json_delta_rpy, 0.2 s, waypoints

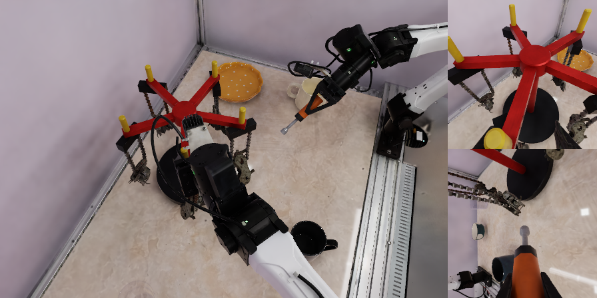R 266 -199 215, 45 65 -61, 1 -69 -73, 24. L 445 105 318, 67 -61 -43, -68 -73 -1, 55. Camera 242 413 885, 23 -50 -83, -91 -41 0

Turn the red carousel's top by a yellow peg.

{"right": {"rotation": {"roll": 0.0, "pitch": -0.1, "yaw": 0.0}, "grip": 0.00}, "left": {"position": {"x": -34.9, "y": -36.8, "z": 12.3}, "rotation": {"roll": -2.3, "pitch": -0.8, "yaw": 5.9}}}
